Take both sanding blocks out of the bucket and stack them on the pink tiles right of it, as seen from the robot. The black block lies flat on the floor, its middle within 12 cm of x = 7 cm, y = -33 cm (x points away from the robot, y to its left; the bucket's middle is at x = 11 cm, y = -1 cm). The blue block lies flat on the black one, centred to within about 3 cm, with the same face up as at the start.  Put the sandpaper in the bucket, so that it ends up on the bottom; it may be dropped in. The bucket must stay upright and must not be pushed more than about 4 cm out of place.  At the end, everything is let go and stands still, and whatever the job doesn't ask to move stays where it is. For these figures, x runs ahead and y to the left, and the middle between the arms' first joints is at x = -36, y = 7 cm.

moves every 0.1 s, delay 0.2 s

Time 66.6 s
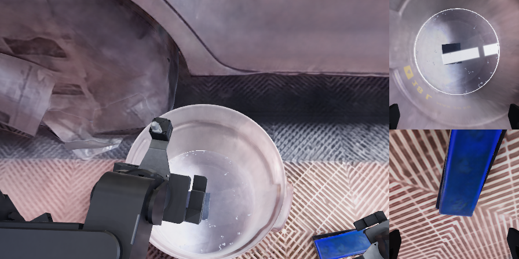C566 R602699265509599510460494592095e606582228 L488633282519593532597487480095e411593262

done
